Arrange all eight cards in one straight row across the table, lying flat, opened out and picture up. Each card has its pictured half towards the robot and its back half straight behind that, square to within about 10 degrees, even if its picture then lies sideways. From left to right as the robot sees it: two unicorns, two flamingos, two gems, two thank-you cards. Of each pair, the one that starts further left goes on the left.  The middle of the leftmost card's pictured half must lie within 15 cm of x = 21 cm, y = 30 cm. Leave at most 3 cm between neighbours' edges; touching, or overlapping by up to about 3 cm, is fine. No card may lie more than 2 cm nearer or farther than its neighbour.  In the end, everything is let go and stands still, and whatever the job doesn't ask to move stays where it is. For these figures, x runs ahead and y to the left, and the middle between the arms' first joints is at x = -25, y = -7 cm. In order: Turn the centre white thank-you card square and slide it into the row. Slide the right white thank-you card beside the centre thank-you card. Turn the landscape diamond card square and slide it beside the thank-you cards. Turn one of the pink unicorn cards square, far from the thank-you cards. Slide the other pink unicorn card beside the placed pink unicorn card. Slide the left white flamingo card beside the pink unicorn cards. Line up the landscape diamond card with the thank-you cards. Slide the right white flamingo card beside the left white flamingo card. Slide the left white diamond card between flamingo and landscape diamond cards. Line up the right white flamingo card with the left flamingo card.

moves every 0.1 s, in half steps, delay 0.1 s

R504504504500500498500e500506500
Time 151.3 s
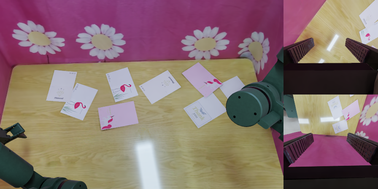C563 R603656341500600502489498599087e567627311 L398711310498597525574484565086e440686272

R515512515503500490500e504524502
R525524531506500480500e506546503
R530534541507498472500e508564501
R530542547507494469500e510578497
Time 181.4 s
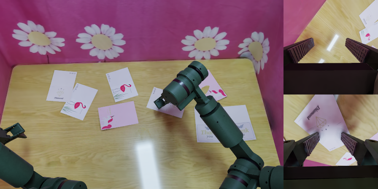C563 R525732360485596523417501445061e575685287 L398711310498597525574484565086e440686272

R512502477496534498500
R510502475496536500500
R508502475498536500500
R508502475498534500500e502506496
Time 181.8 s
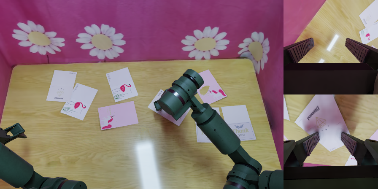C563 R527732356492597524406500466061e574686284 L398711310498597525574484565086e440686272

R511502473498534500500e510506503
R514500477500534498500
R510502475498532500500
R510502475498532500500
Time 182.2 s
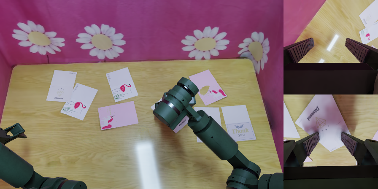C563 R530732350500597525400501496061e573688282 L398711310498597525574484565086e440686272

R512500475500532500500e506504499
R510500475500528500500e514508503
R514502479500528500500
R514502477500528500500
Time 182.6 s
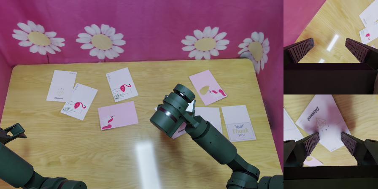C563 R533732345506597524402501520061e572688280 L398711310498597525574484565086e440686272

R512500475500526500500
R512500475500526500500e508506501
R514500477500524500500e514506505
R516500481502522498500
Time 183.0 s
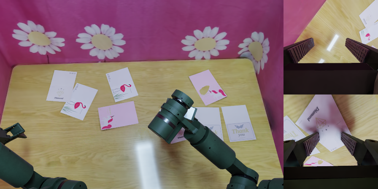C563 R536732340510597522409501540061e572689278 L398711310498597525574484565086e440686272

R512502479502522498500
R507500487500514500500
R505500492500508500500e511502509
R505500492500508500500e515504511
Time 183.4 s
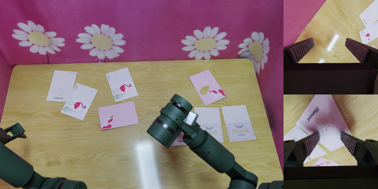C563 R538732336514597522415501552061e571690276 L398711310498597525574484565086e440686272

R504496496
R500492498
R498482498
R498474498
